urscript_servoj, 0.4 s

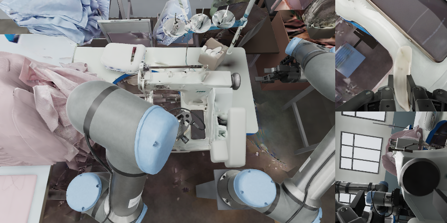R joints -118 -136 -79 -145 152 -101, 486 -428 225, 0 100 0, 17 0 -99, 87. L joints -120 -117 -145 7 83 16, 269 -64 18, 15 -22 -96, -74 -67 4, 19. Camera -14 11 997, 39 -1 -92, -2 -100 0
servoj([-2.0633, -2.3783, -1.3856, -2.5233, 2.6524, -1.7601]) # right
rq_move(1) # right
servoj([-2.0944, -2.0440, -2.5374, 0.1208, 1.4527, 0.2791]) # left
rq_move(199) # left

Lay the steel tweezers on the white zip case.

rq_move(0) # right
servoj([-2.1117, -1.6451, -2.5341, -0.2771, 1.4672, 0.2299]) # left
rq_move(254) # left
